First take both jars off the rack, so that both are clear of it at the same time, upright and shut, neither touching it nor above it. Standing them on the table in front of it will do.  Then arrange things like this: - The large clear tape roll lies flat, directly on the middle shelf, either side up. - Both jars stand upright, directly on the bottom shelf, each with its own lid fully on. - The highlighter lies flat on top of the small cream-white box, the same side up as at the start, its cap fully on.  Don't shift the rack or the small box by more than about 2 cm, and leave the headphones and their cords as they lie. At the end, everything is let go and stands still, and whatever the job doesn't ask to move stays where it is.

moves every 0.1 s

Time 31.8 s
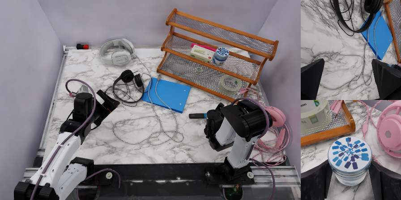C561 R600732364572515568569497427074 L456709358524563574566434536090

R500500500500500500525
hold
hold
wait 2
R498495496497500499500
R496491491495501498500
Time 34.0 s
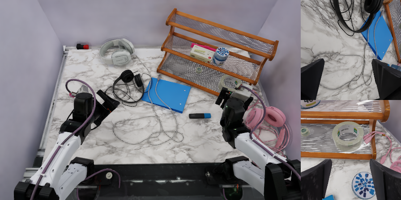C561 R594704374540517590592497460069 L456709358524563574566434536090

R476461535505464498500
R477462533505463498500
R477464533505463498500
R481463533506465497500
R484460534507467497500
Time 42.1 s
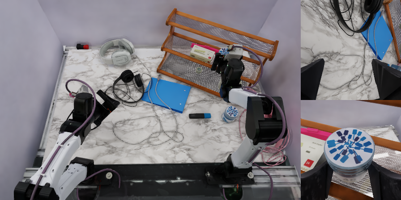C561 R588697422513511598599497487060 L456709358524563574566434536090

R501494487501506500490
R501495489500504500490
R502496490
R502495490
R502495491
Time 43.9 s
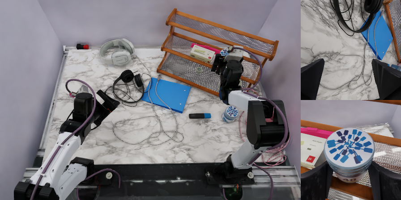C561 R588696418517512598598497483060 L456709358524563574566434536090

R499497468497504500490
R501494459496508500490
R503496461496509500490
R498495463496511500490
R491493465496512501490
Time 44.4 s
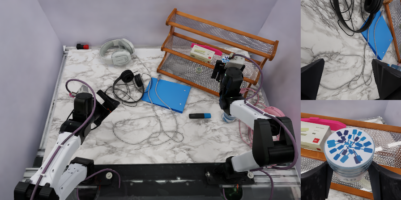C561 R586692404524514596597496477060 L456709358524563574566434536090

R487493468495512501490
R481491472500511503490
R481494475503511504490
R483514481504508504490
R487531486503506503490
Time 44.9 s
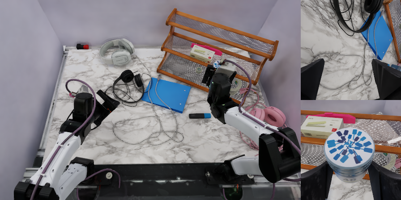C561 R575689395528513595596500471060 L456709358524563574566434536090

R494534492503505503490
R497536498504505502490
R497535501505503502490
R498535501505503502490
R498536501505502502490
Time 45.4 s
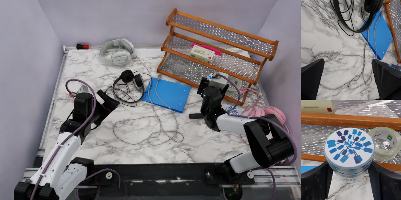C561 R573708391531515594595499468060 L456709358524563574566434536090

R497534502506502503490
R497528502506501503490
R497529501504501502490
R498527500503501502490
R498528500502501501490
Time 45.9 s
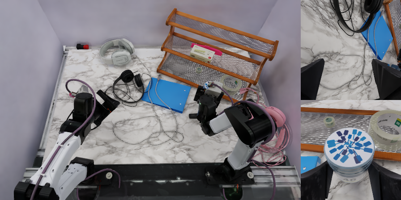C561 R572723390531516594595499469060 L456709358524563574566434536090

R499523499
R500519499
R500514500503501501490
R500513500
R501514500501501500490
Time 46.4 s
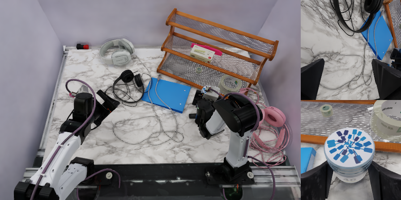C561 R571731390531516594595498469060 L456709358524563574566434536090

R501511499
R502511499500501499490
R502511499
R502512499498501499490
R502513499
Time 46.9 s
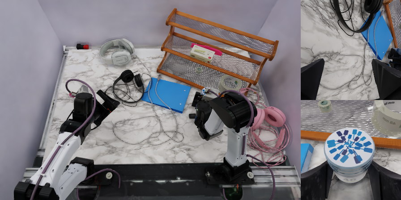C561 R571734390531517594595498469060 L456709358524563574566434536090

R502510499
R502509499
R502506500
R502504500
R501504500
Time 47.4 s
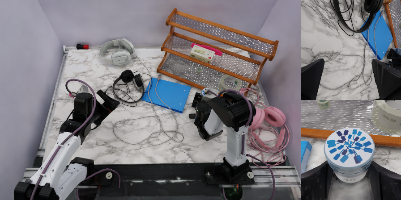C561 R572735389531517593595497469060 L456709358524563574566434536090

R501504500
R501504500
R501502500
hold
hold
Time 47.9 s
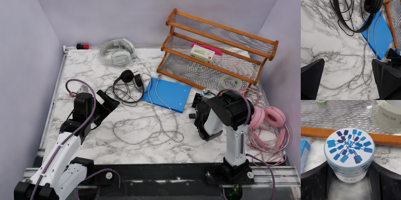C561 R572736389532517593595497468060 L456709358524563574566434536090

hold
hold
R500500501500500499528
R500500501500500499528
R500500501500500500525
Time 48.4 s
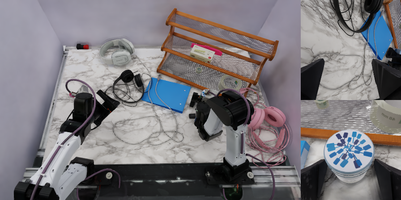C561 R572736389532517593595498468086 L456709358524563574566434536090

hold
hold
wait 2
R499493494497500498500
R499486488495501497500
R499473483493500496500
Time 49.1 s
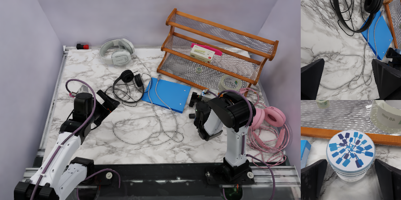C561 R571733389532517593595497468087 L456709358524563574566434536090

R500462479492501496500
R502460480491498493500
R502463481489495490500
R505479483485490484460
R506490486482486479460
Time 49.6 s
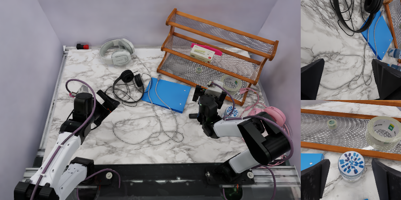C561 R570712385529516594596493472063 L456709358524563574566434536090

R506496489481483476468
R507498490481482475495
R508495491482481475500
R507492492483481476500
R507491493484480476500
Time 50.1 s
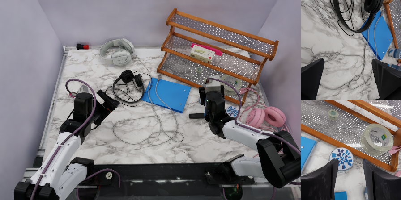C561 R572708382516526595594466493045 L456709358524563574566434536090

R507492493484480476500
R508496493485480476500
R508497494485479477500
R510500496486479477500
R510501497486479477500
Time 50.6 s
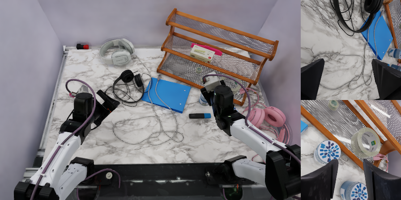C561 R576705381506538592581445517045 L456709358524563574566434536090

R511503499487479477500
R511504499488479478500
R513506501488479478500
R514509502488479478500
R514512503487479478500
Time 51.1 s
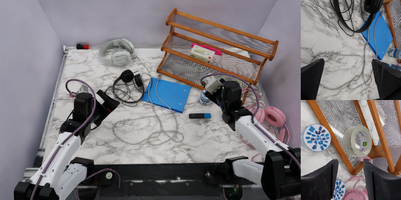C561 R583707382500550587560431540045 L456709358524563574566434536090

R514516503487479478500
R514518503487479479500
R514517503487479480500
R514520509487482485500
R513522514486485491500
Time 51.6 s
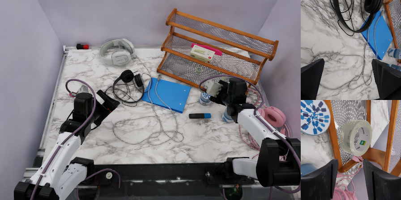C561 R590713384497563577534428560045 L456709358524563574566434536090

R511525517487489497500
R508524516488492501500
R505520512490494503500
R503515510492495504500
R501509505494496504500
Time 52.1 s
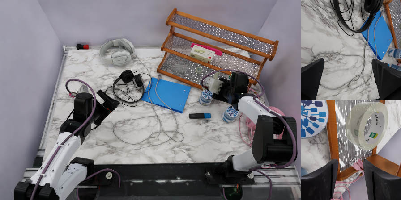C561 R594722390494573568530436571045 L456709358524563574566434536090

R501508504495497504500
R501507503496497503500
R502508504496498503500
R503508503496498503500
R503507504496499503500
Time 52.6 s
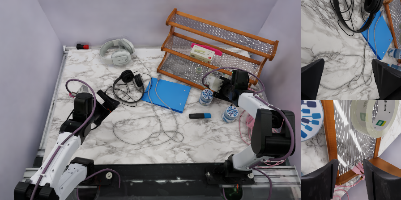C561 R595724392493575566530438573045 L456709358524563574566434536090

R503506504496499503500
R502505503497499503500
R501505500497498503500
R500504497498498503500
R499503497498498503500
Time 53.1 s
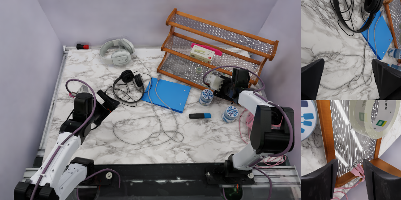C561 R596725394493575565531439573045 L456709358524563574566434536090

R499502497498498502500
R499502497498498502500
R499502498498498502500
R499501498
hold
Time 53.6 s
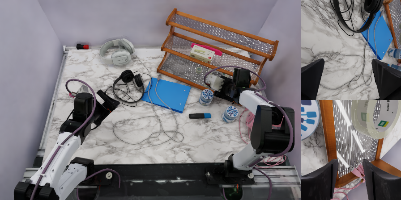C561 R596725393491576564531441575045 L456709358524563574566434536090

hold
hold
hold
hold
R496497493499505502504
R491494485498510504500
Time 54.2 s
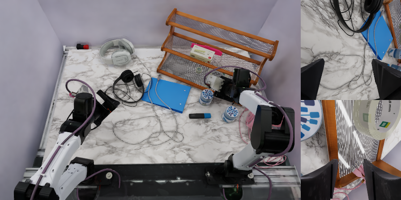C561 R596726392490577563532443575047 L456709358524563574566434536090

R482484481501514508500
R475473480505518511500
R475471484509520514521
R480479485510521516521
R488491487510522517515
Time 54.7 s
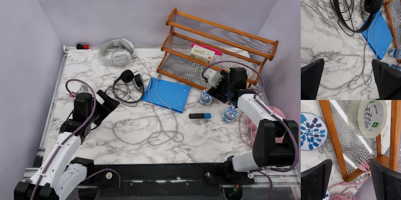C561 R587715389491570571551442564069 L456709358524563574566434536090

R491493491511523517500
R490489496514523517500
R490483500517523517500
R490482501518522518500
R492483501519523518500
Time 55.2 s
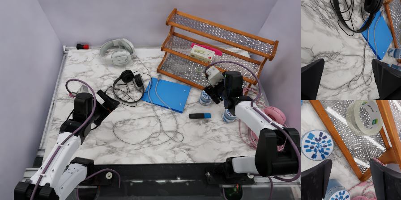C561 R583713388495560580573448544069 L456709358524563574566434536090

R493485502519523518520
R493487502519523518520
R494489502519523518514
R495489502520524518500
R495490501520524519500
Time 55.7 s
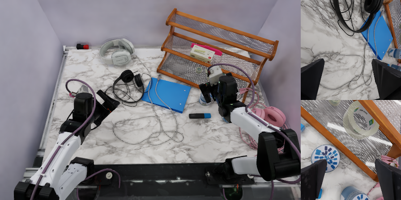C561 R579711389504547588589457518088 L456709358524563574566434536090

R495490501520524519500
R496492500520525519500
R497495500519525519500
R498499499518525519500
R499500498518525519500
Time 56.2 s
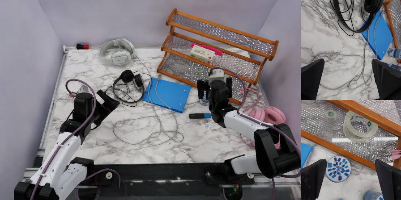C561 R575709390517533593596474491088 L456709358524563574566434536090

R498498497519524519500
R497497497519524520500
R496501500519520518500
R495506503518516516500
R499513501513511511500
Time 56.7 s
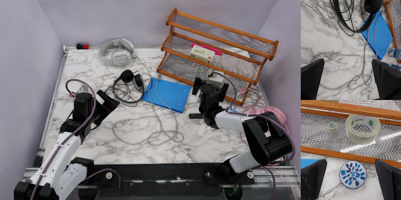C561 R571712392530522593595494471088 L456709358524563574566434536090

R503514497508508507500
R506510494506506504500
R506508493504506503500
R506510492502505501500
R506512492501505501500
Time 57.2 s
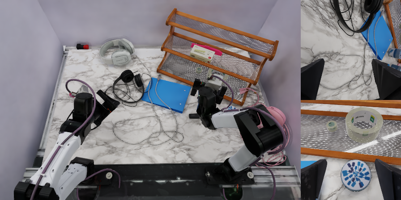C561 R571716393532521592595498468088 L456709358524563574566434536090

R506512491500504500500
R506513491500504500500
R507513490500504500500
R506510491501504500500
R506507491501504500500
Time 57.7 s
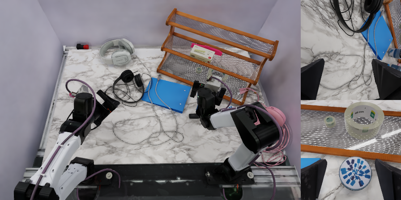C561 R571719393532522592595496468088 L456709358524563574566434536090

R506504491502504501500
R506503491502504501500
R506503491502504501500
R506503491502504501500
R505502493501503500500
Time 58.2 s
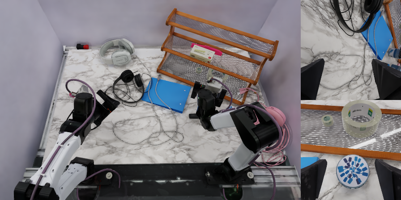C561 R572720391534522591594496466088 L456709358524563574566434536090

R502500496
R500498499
hold
hold
hold
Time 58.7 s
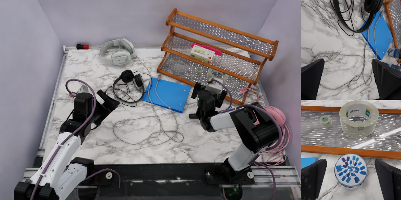C561 R573720391536521591593497464088 L456709358524563574566434536090

hold
R499507501502500501500
R498513503504500502500
R498526502503500501500
R498533501501500501500
R498525502
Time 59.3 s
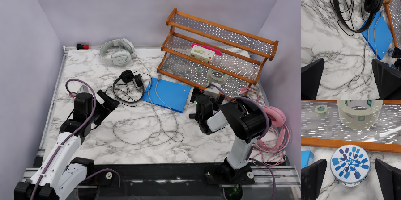C561 R573730390536522591593496464088 L456709358524563574566434536090

R498516503503500502500
R498511503503500501500
R499514502501500500500
R500511500500500500460
R500506501500500500460
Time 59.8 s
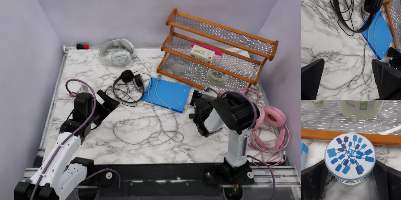C561 R572736390536522591593496464069 L456709358524563574566434536090

R500500502501500500467
R500499502502500501485
R500499502502500501485
R500499502501500500485
R501492501499500499490
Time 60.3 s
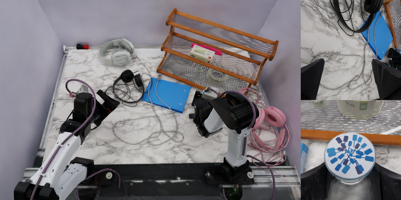C561 R572736390536522591593497464061 L456709358524563574566434536090

R502484500496500498490
R502471502498500499490
R501458506502500501490
R501467506
R500483505
